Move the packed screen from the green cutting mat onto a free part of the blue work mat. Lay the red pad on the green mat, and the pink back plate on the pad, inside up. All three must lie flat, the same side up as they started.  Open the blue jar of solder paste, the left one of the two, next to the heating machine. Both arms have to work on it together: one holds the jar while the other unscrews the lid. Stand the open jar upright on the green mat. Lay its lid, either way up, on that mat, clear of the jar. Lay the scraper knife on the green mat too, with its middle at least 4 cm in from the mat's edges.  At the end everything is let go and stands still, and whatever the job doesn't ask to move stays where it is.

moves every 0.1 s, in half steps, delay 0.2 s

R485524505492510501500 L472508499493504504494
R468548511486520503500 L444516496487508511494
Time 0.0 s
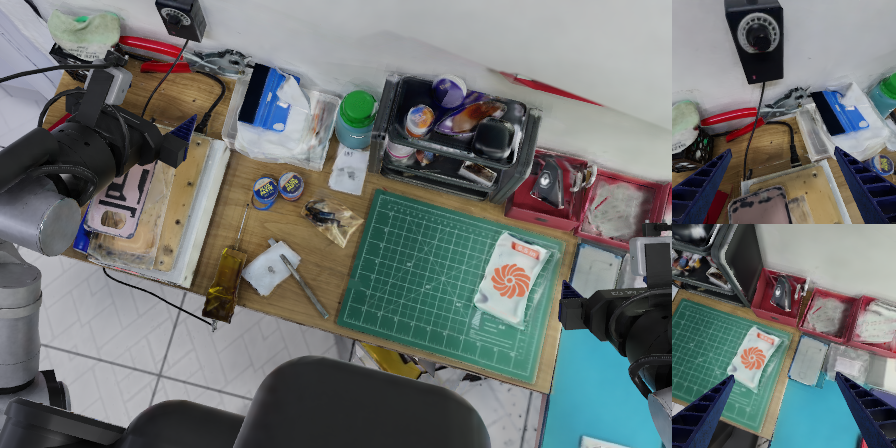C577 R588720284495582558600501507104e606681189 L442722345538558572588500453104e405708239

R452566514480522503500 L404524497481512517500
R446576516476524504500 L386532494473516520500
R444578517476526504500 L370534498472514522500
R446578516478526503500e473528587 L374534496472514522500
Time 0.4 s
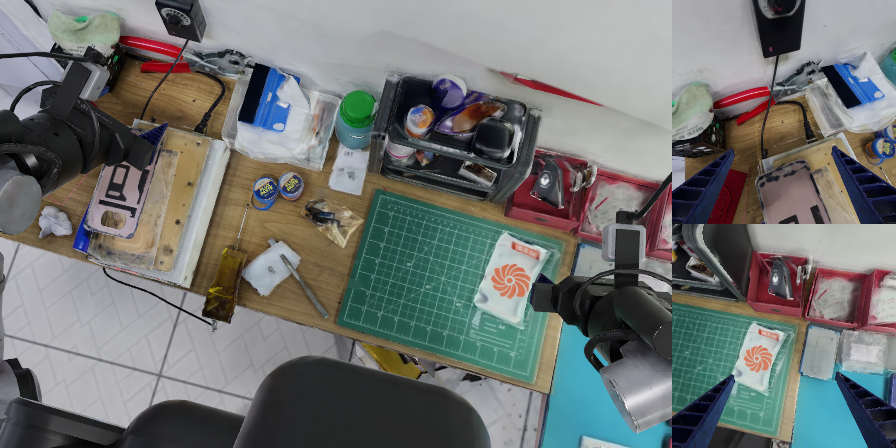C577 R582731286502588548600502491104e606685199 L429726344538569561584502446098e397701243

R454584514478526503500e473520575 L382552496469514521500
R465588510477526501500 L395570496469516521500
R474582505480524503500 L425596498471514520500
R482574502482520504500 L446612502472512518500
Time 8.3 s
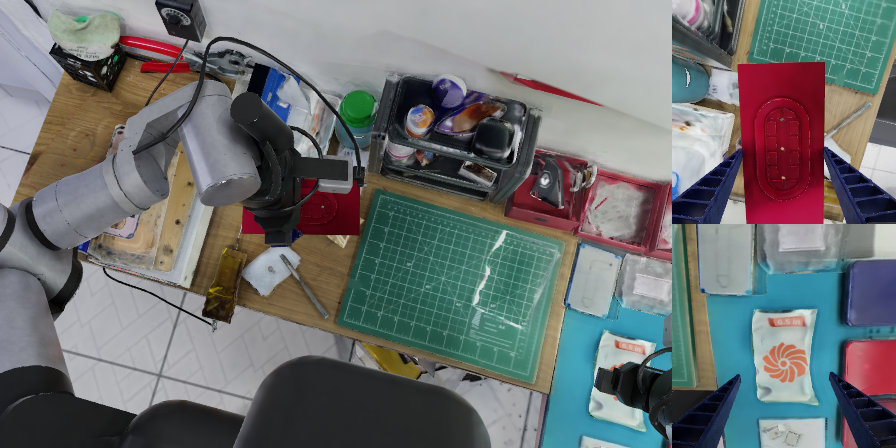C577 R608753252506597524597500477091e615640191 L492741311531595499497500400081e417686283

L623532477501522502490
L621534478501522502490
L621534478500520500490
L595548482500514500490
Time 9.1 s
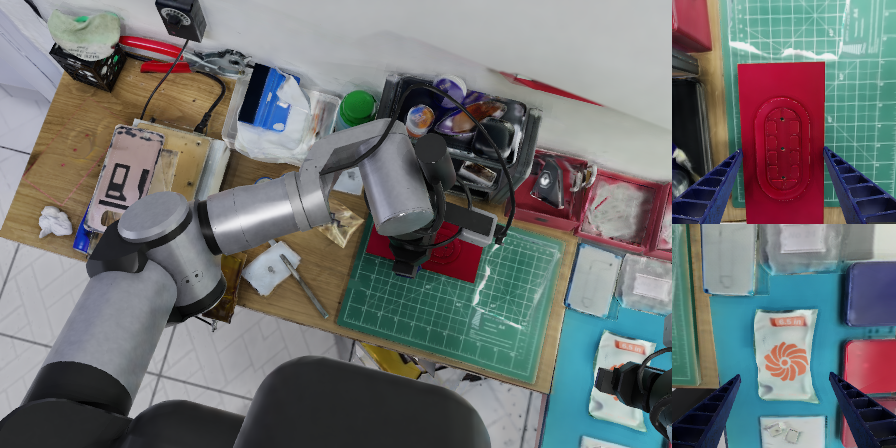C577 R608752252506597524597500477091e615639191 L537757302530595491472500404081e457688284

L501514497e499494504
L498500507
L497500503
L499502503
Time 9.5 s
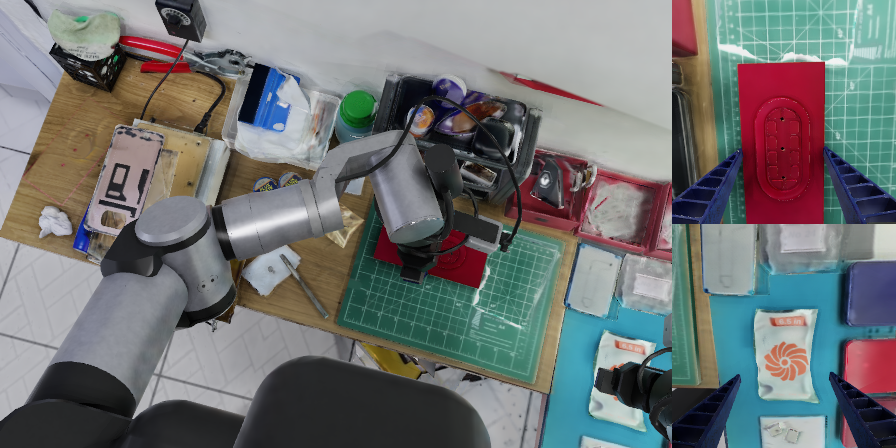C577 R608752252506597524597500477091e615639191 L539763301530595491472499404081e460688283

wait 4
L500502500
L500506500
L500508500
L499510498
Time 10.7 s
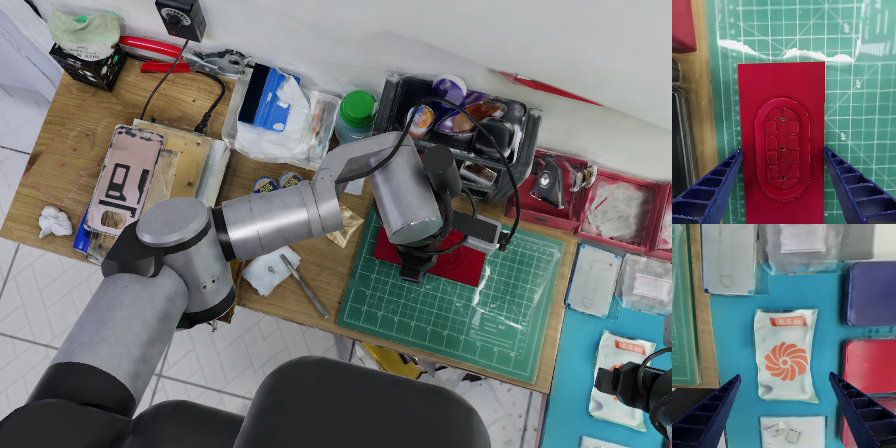C577 R608752252506597524597500477091e615639191 L539765301530595491472500404081e460689283

L500500500
hold
hold
hold
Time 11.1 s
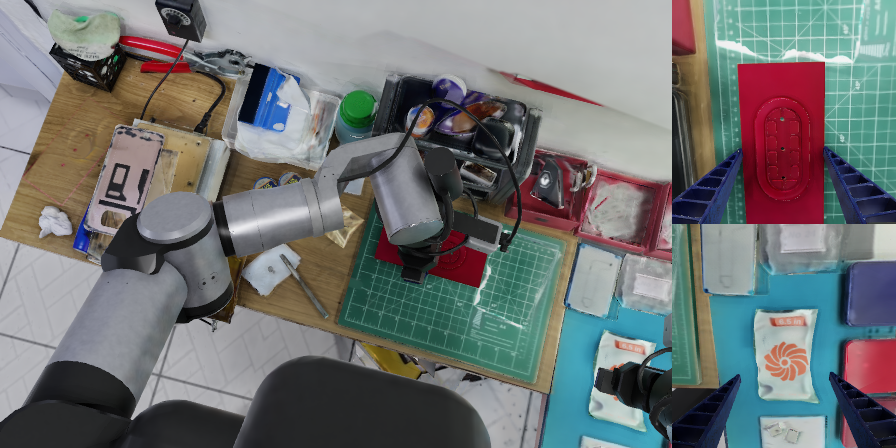C577 R608752252506597524597500477091e615639191 L539765301530595491473500404081e460687284

hold
L498500501500500500514
L498500501500500500514
L500500500500500500510
hold
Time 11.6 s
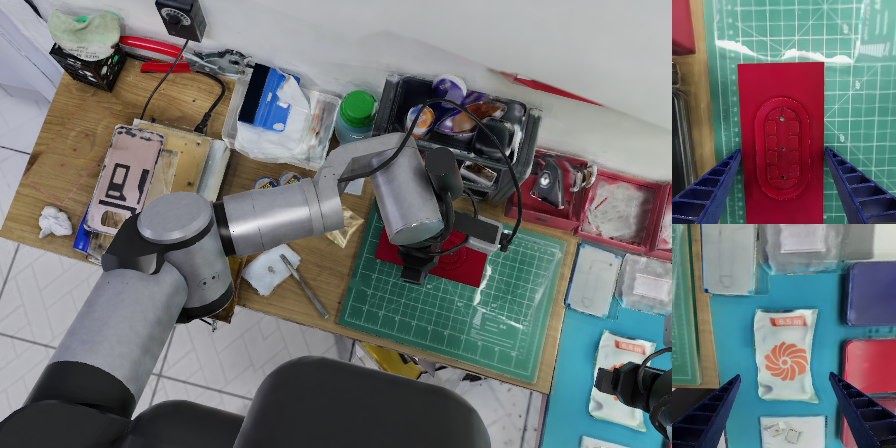C577 R608752252506597524597500477091e615639191 L539765301530595491473500404089e460687284

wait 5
L496472501
L492446501
L467422509500486500500
L439414514500474500500
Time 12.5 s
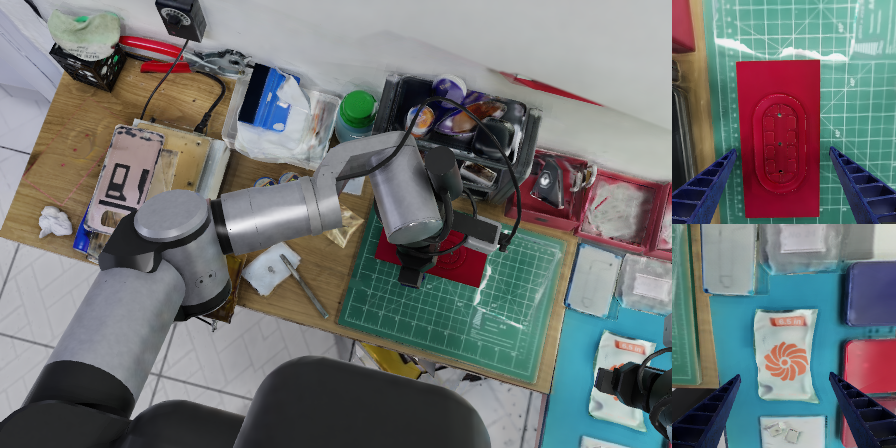C577 R608752252506597524597500477091e615639191 L538762301529595491473499404094e458686285

R470500512510492499460 L410432520501462502500
R441500524521484499460 L396456516499452504500
R397502537532474502462 L386468518498450505500
R376502546540470499481 L388466517499450504500
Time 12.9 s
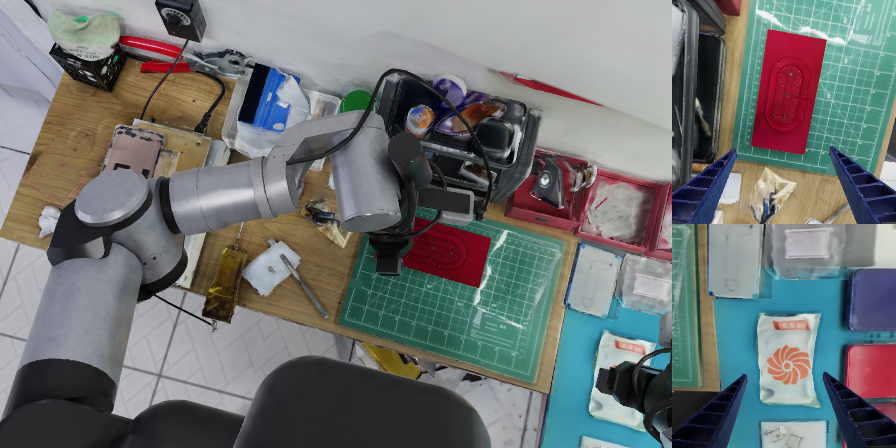C577 R605752254506596529598500480069e615642189 L523747305529596498496499400094e444683289

R361502545534468501492 L386466520499448504500
R360502543528468501500 L386466520499450504500
R364500546522470501500 L384470520499450504500
R362502543513470502500 L384472518499450504500
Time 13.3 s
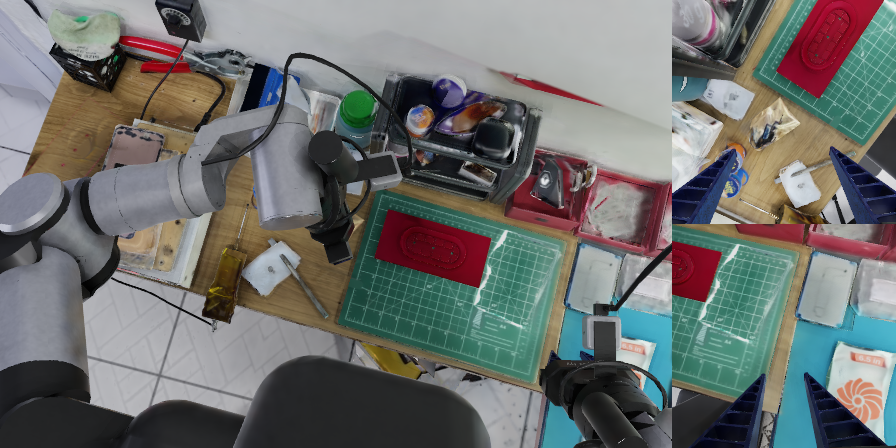C577 R582753263499585552600500502041e611660181 L499741309523597507534499406094e424682288

R363498545506470500500 L381478517497450503500e409456476
R364498540502472499500e452618569 L382482519497450503500e409448470
R362496541497472499500e440614592 L379488522499450503500
R366498539490472497500 L382494519499452503500
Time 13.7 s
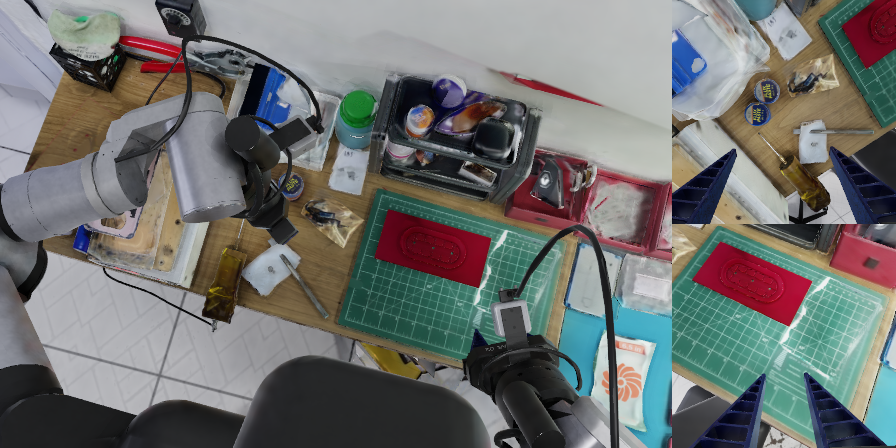C577 R554754272488581557597498523040e604683187 L474736313516598513567499425094e406675283

R368498541490472497500 L380498520499452503500
R368498541490474497500 L380500520498454501500
R369500536490474495500 L378504520498454501500
R369500538490472495500 L378506520498456501500
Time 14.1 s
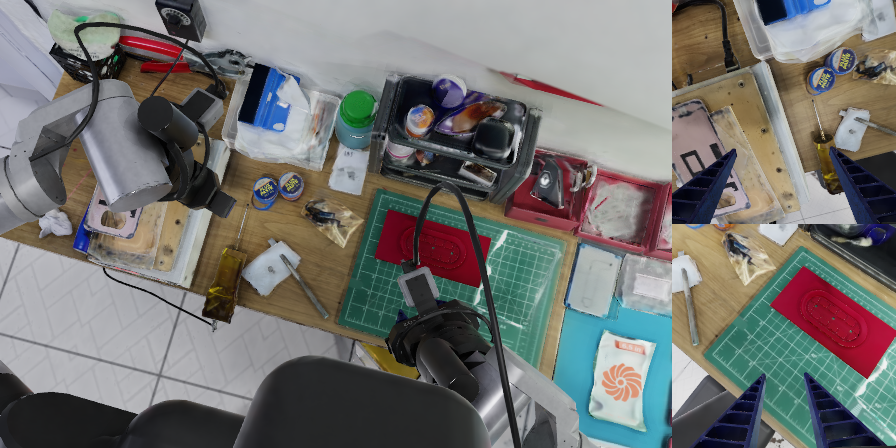C577 R527754280479585548591498542040e589702209 L449734318509598516588500453094e390667274

R373506537490474495500 L405516518498472501500
R376510538492476494500 L427522516498488501500
R404526528495486498500 L465516508
R431540521497494499500 L486504503
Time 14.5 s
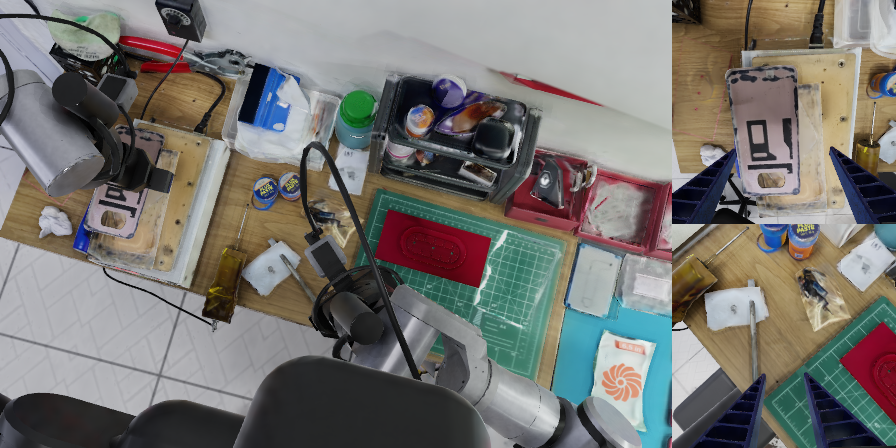C577 R499754287473589537581500559040e570707231 L428737321505598517597500475094e382660265

R470530510e482490523
R491508503e502488518
R505502502
hold
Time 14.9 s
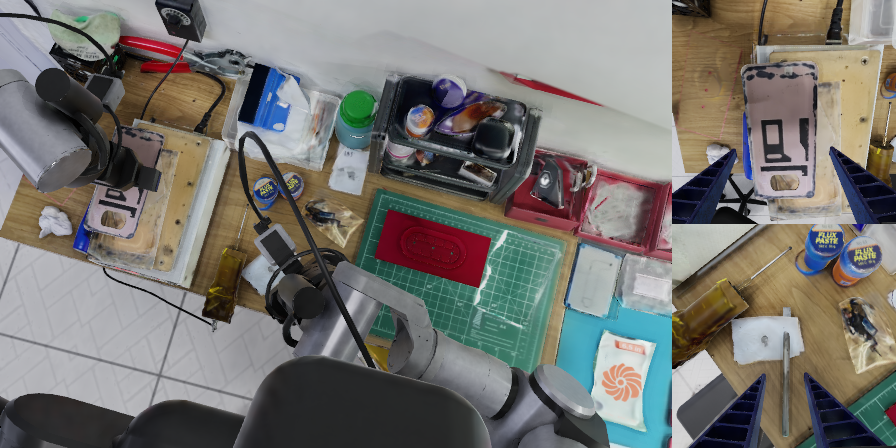C577 R487760290472590534578500563040e559707239 L424738322504599516597500476094e381659264

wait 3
R500502500500502500490 L501502502500500500494
R500506500500502500490 L498504501500498500494
R500508500500500500494 L498508501
R500506500e509488514 L498508501
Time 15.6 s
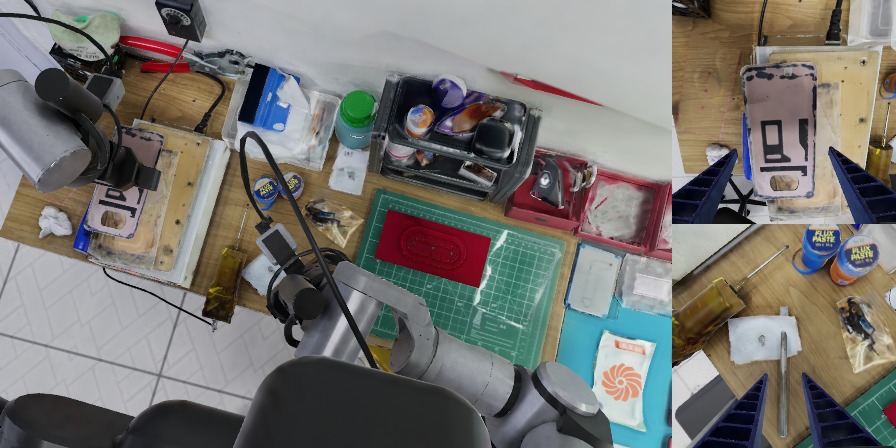C577 R487760291473590534578500562034e560706240 L424738322505599516597499476090e381659264

R500506500e510486518 L500508500
R501506504 L498508501
R500508500 L499510498
R501508502 L497510499
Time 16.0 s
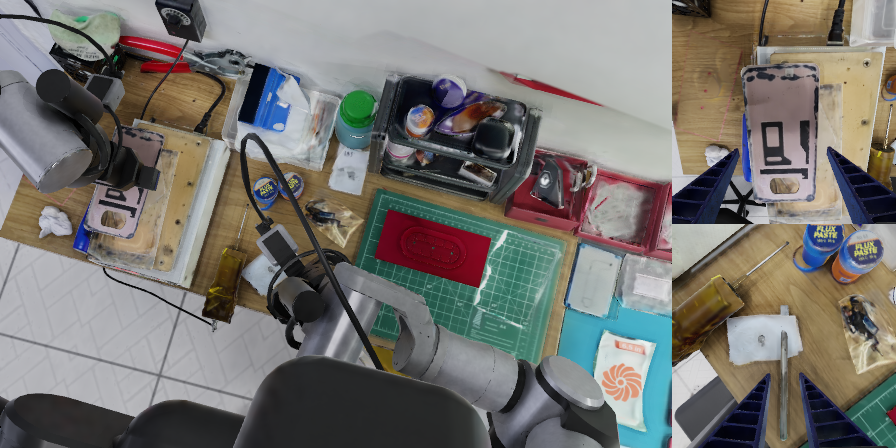C577 R487761291472590534578500562031e561705241 L424739322505599517597499477089e381660264

R503508501500502500500 L499510498
R503506501e506490513 L500508500
R500506500e508488516 L500508500
R501506502 L498508501
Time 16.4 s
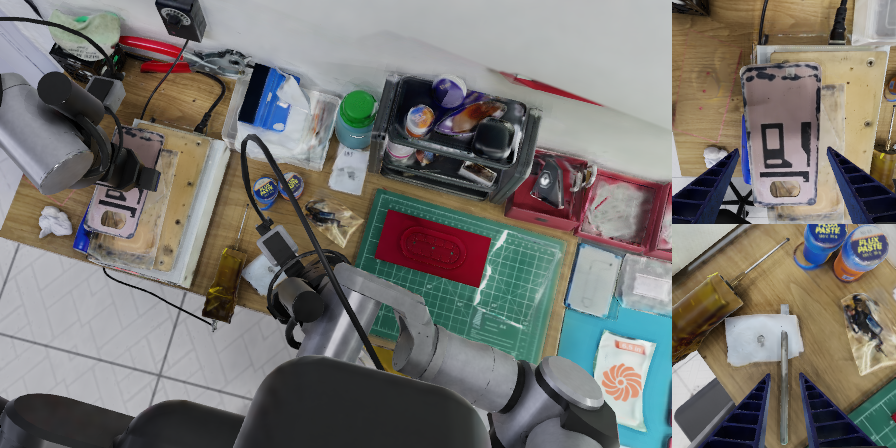C577 R487763290472590534579501562031e562704241 L424740322505599517597499477089e381661264

R500508500 L500508500
R503508501 L499510498
R503508501 L499510498
R503506501e504492511 L497510499
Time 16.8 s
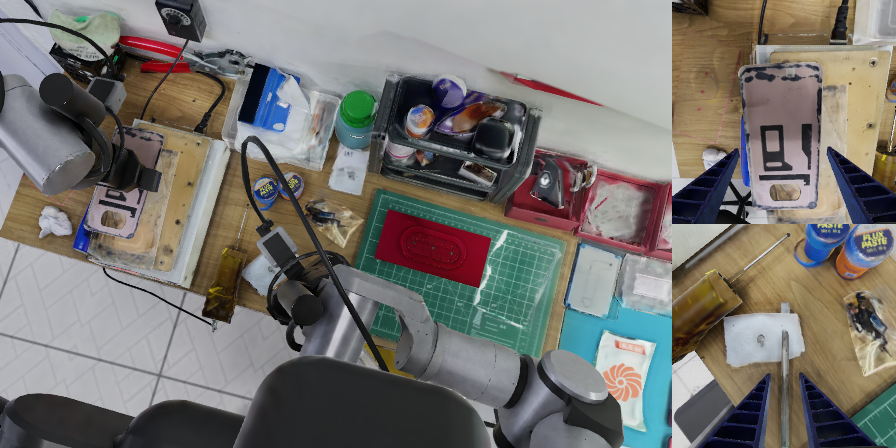C577 R487764290472590534579500562031e563703243 L424741322505598517597499477089e381661264

R501506502e505490513 L500510500
R501502504 L499508498
L499508498
L498508501
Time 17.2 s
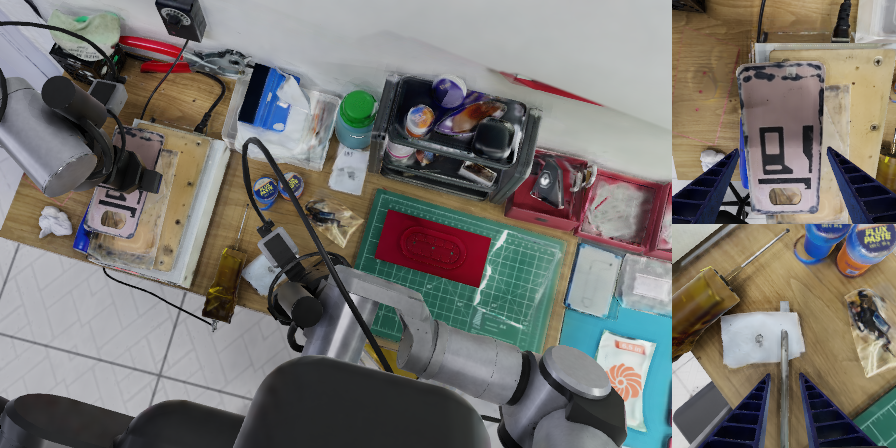C577 R487765290472590534579500562031e563702244 L424743322505599517597499477089e381662264

L500508500
L500508500
L500500500
hold
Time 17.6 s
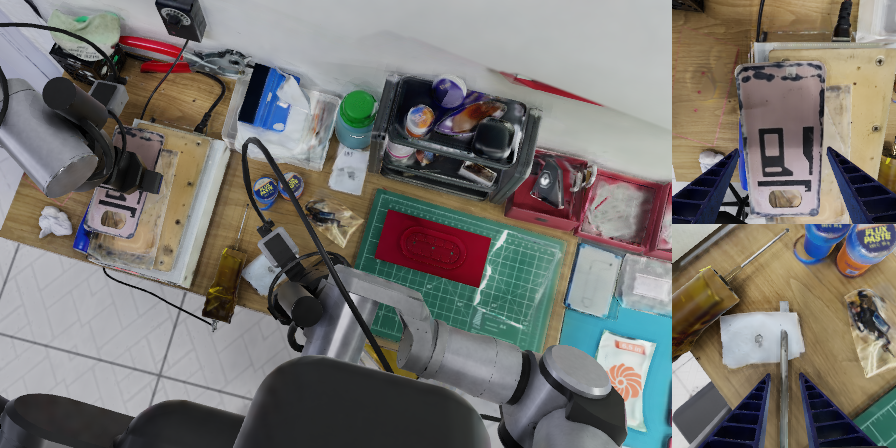C577 R487765291473590535579500562031e563702244 L424743322505599517597499477088e382663264

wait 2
R500500500500500500469 L500502500500500500460
R500500500500500500469 L500502500500500500460
R500500500500500500483 L497502499500500500460
R499500498500500500494 L499502498500500500460
R499486498500500500494 L499488498500500500460
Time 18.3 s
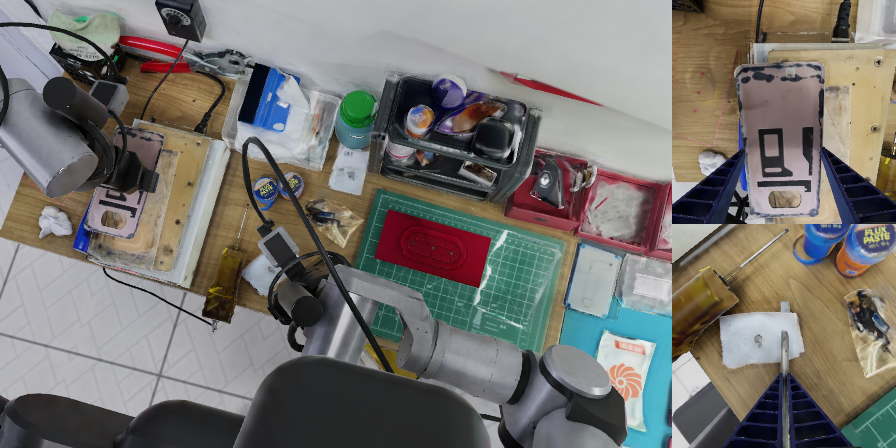C577 R487765291473590535579500562007e563702244 L424743322505598517597499477076e382662264

R500472500500500500494e506484517 L499472498
R499476503e506486517 L501476502
R499490503 L501490504
hold
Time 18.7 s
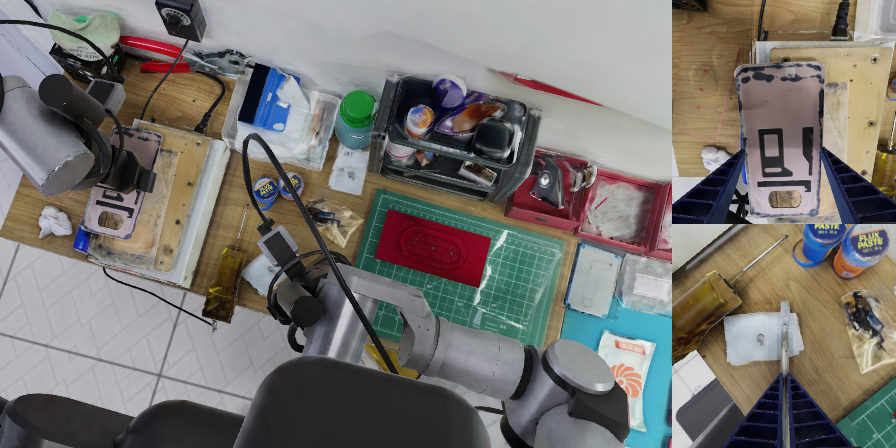C577 R487763291473590534579500561007e564701245 L424741322505599516597499477076e381661264

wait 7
R516478497500502500494 L516482497500508500490
R532456495500506500494 L534466495500514500490
R575462498503522501494 L566474495502528499490
R607482493501536502494 L589494489502540499490
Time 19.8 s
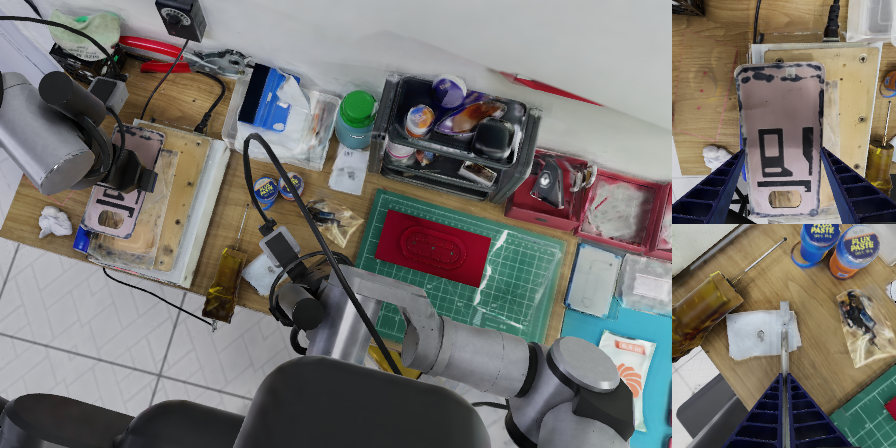C577 R489759290473590534579500561007e567700245 L426738321505599516596499474076e382661265

R626498487500542500494 L600504483500544500490
R623498488500544500494 L599502485500542500490
R624500485500544500494 L599502485500542500490
R627498488500544500494 L599502485500542500490
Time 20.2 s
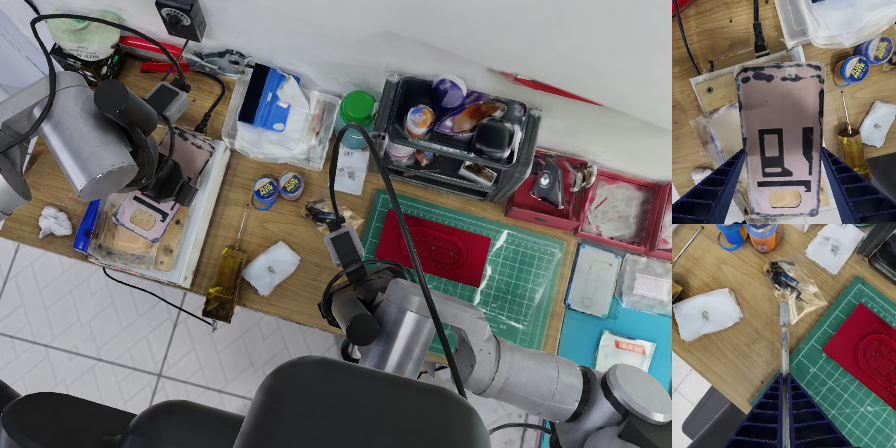C577 R511756288483590540592500538007e580699237 L443736319509598515586499449076e388665271

R629500488500544500494 L597502486500542500490
R627500488502544499494 L595504487502542499490
R626500487502542499494 L597508486503540501490
R627500488500542500494 L596510484501540502490
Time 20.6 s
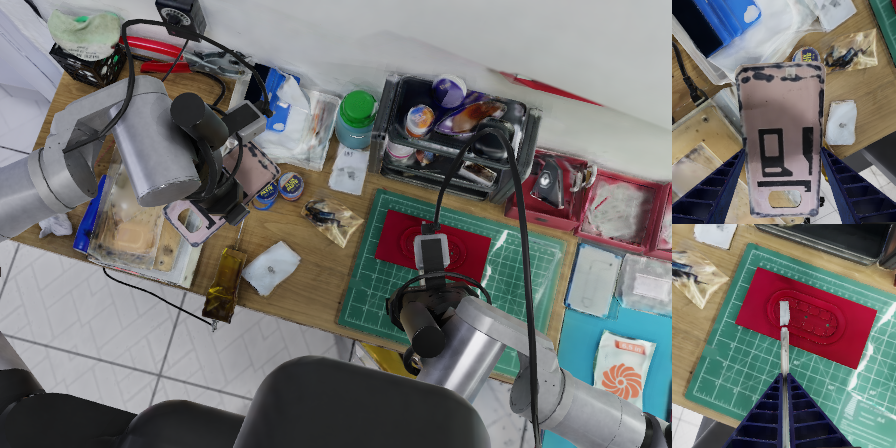C577 R537756285497590543600500507007e593696224 L464737316514598511566499425076e400672280

R616512488500538500494 L593512483500540500490
R604524490500534500494 L592514486500536500490e573500534
R571540491499520498494 L593518483501536502490e579498532
R542550494499508498494 L594518485501536502490
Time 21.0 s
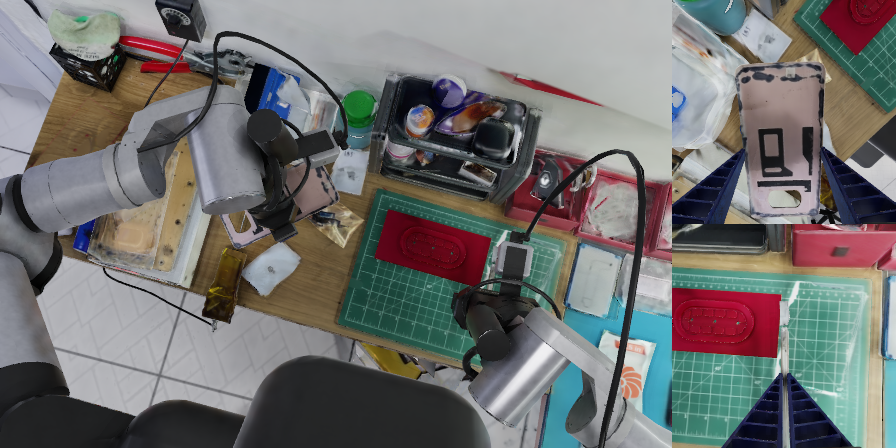C577 R561758282508590543598501479007e602690212 L483739312517598507541500409076e414676287

R517534494498502501534 L592522484500534500490
R509512495499500498534 L590524484500532500490
R503500501500500500525 L591526482501532502490
R502500499500500500507 L592526484501532502490
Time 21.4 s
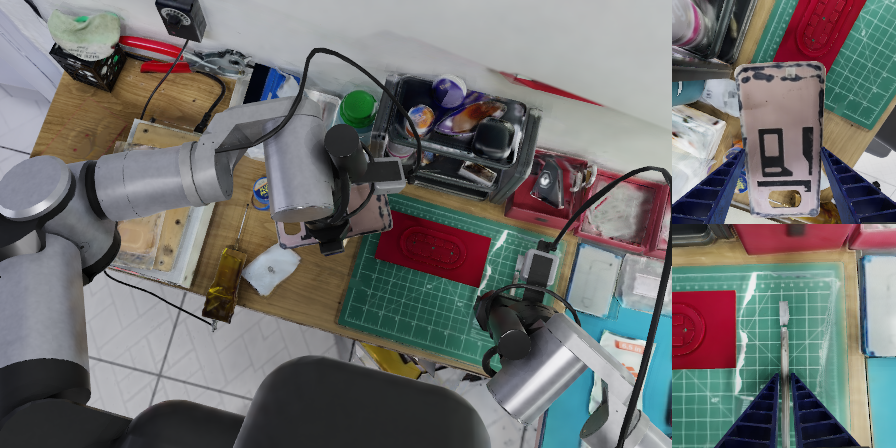C577 R569764281512590542596500473024e603689207 L503743309518598503516500401076e431677292

R508474491502498499500 L590526484500532500490
R513446483502496499500 L588526487500530500490
R529444448512472498518 L586530486501528502490
R544454419525448498518e558338366 L582532487501528502490
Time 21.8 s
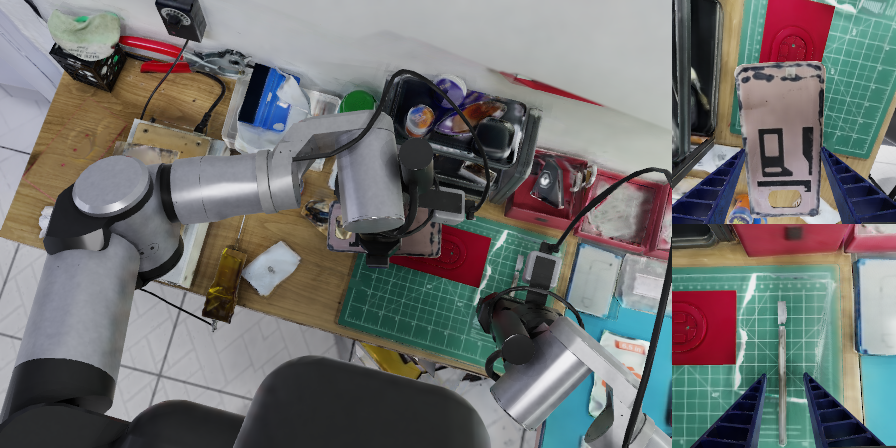C577 R569761280511590542597500474039e605685204 L522748304518598498491500400076e449678292

R544478407520450497510e537330384 L563544491501520502490
R534488421516458497500 L545554495501510502490
R518500454506478498500 L523556499
R508504480 L515552499
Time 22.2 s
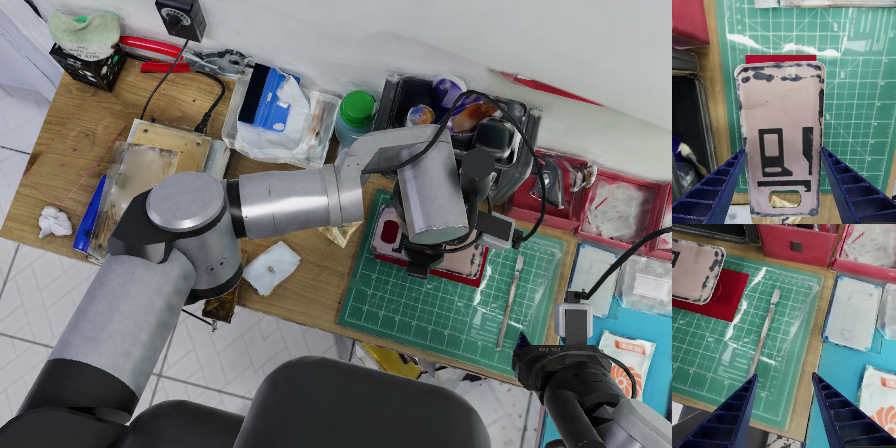C577 R577753267496582558600501505057e613660186 L537756301517598495474500404076e465678287

L503532501
L499512498
hold
hold
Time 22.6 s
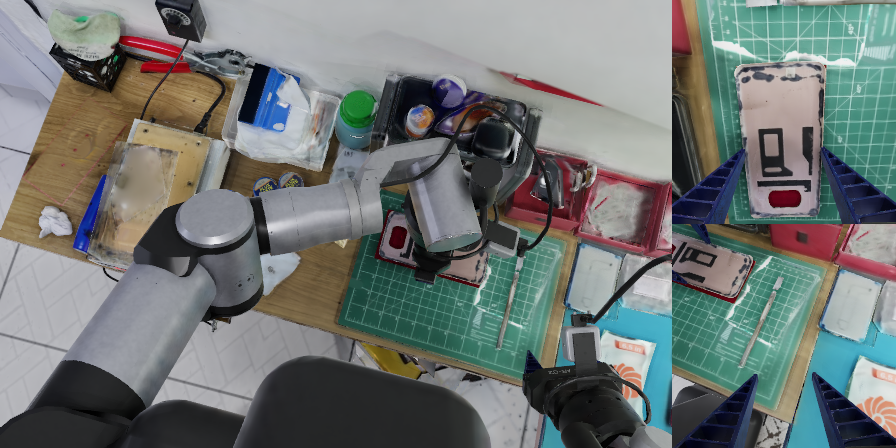C577 R578753263493581558599500511057e614652184 L540763301517599495473500404076e471680283

hold
hold
L500502500502502499517
L500502500502502499517
L499502498500500500515
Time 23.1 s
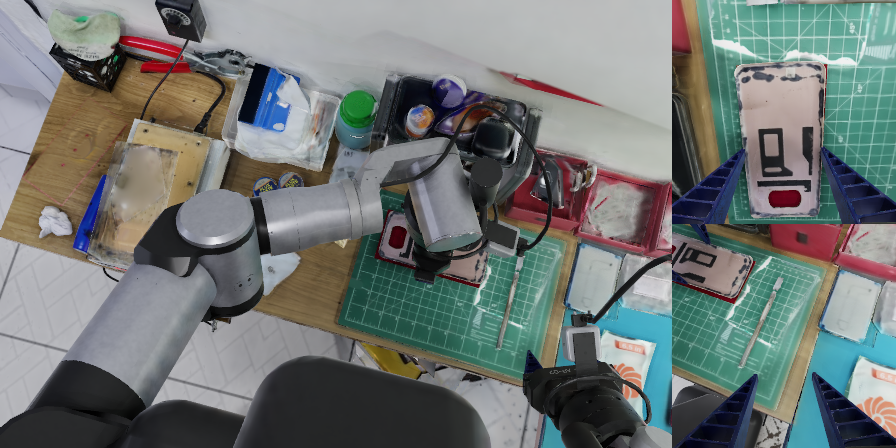C577 R578753263493581558599500511057e614652184 L540764301516599495473500404077e471681283

hold
hold
hold
hold
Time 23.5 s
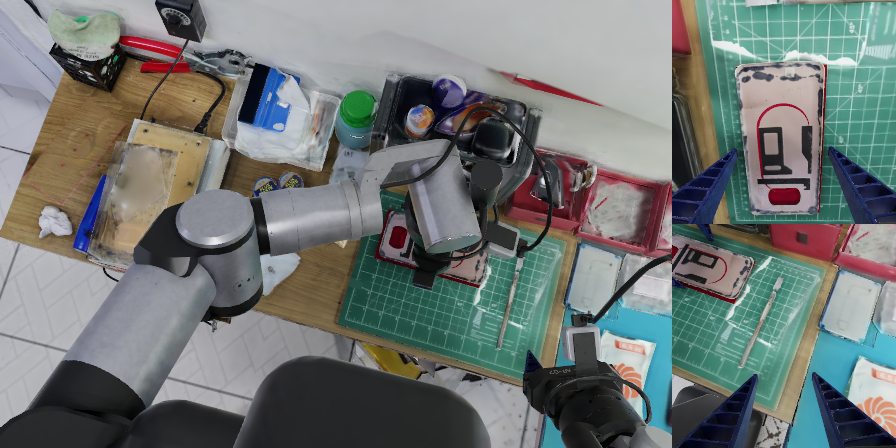C577 R578753263493581558599500511057e614652184 L540764301517599496473500404092e470680284

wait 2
L498470501
L496442501
L463426515501484502460
L427430523499470504460
L398460530498460507469
L387486528497454510489
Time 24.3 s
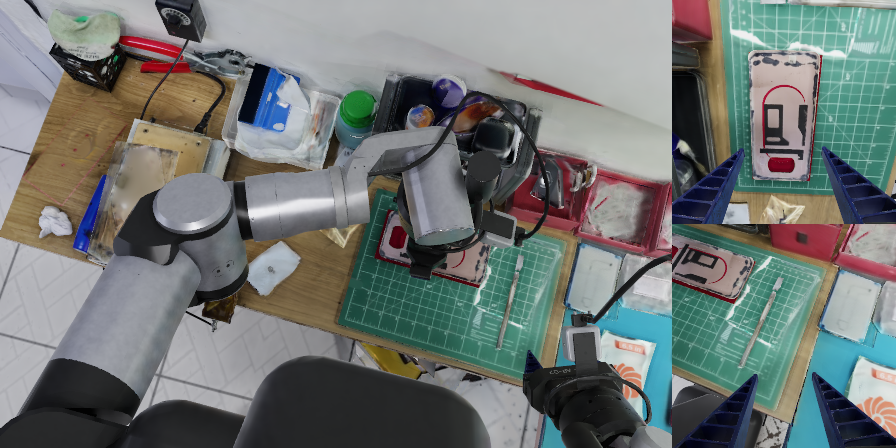C577 R578753263493581558599500511057e614652184 L534753303515599497482500402069e464678288

L377498531498452511500
L380496532499454509500
L380498532499454509500
L380498532497452510500
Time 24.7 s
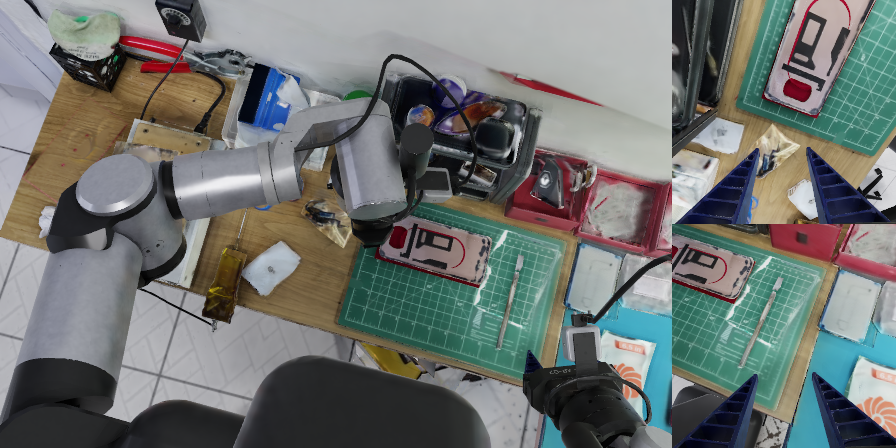C577 R578753263493581558599500511057e614652184 L510750310509600500516499401048e445677292

L383502536497458510500e422482499
L385508541498462507500e427480495
L399520551503474508500
L500500500500500500500
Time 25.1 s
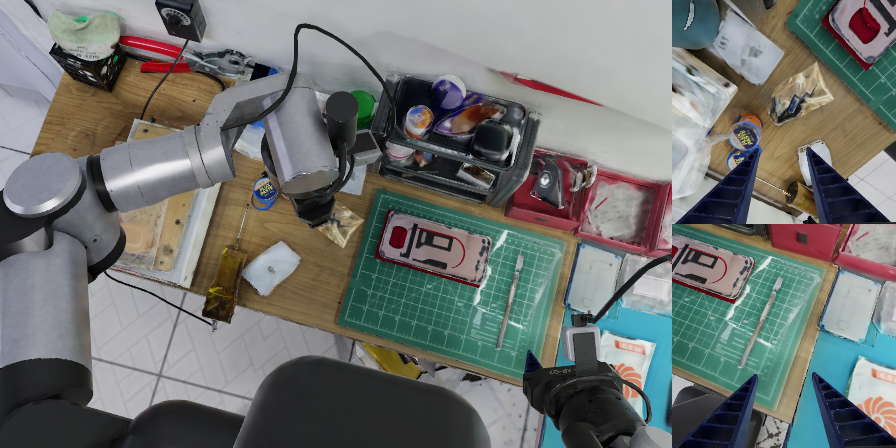C577 R578753263493581558599500511057e614652184 L490749315504600499542497409048e430676292

L500500500500500500500
L474502517
hold
hold
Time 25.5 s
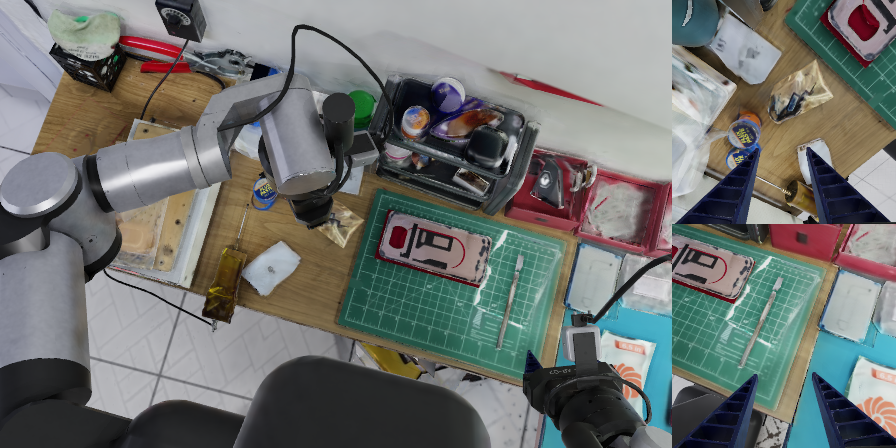C577 R578753263493581558599500511057e614652184 L489749315504600499542497409048e429676292

hold
R487502530513508500460 L494500483
R473504558525516498460 L485500467
R452506588536524500462 L463504489501492504500
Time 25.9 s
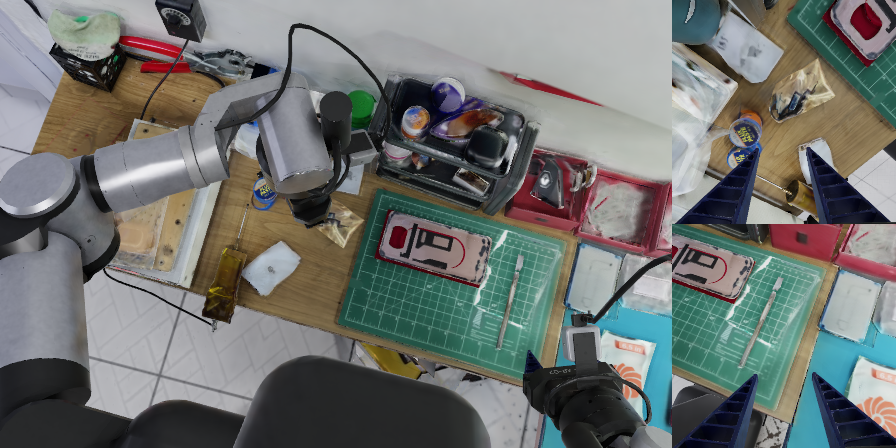C577 R578753264494580560599499510050e612656183 L489749314505600499542497409048e428676292

R443506610544528500481 L445506519502484506500
R438510616546530499495 L441508539502482506500
R439512614544530500500 L450510546500484506500e487480505
R453522603532522502500 L467512547499490504500e500482506
